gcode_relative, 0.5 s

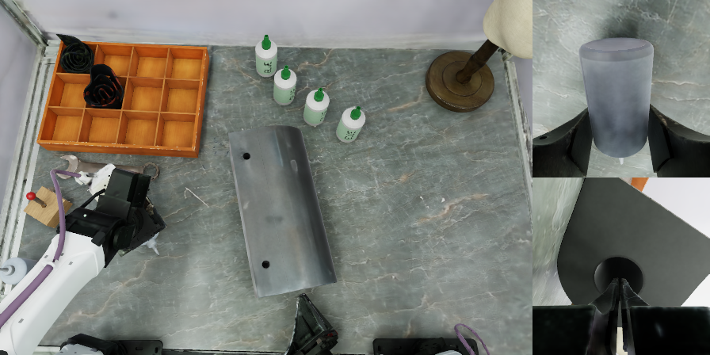R 103 -62 75, 79 53 -29, 0 48 88, 0. L 252 257 44, 30 18 -94, 55 -83 2, 50. Camera 116 2 866, 29 0 -96, -1 -100 0

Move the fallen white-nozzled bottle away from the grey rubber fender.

T2 G91 G1 X-20.2 Y45.7 Z0.8 A-0.2 B0.7 C20.6 S9.7
